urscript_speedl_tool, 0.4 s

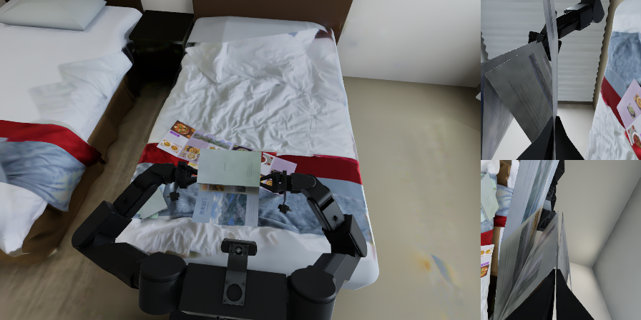R 86 780 449, -100 3 6, -4 -96 -28, 1. L -120 835 499, 100 -4 -9, 4 100 -1, 1. Camera 1152, 2 82 57, 100 -3 0

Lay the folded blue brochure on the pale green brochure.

speedl(in_tool([0.001, 0.003, -0.001, 0.00, 0.00, 0.00]), a=5) # right
rq_move(255) # right
speedl(in_tool([0.000, 0.000, 0.000, 0.00, 0.00, 0.00]), a=5) # left
rq_move(255) # left
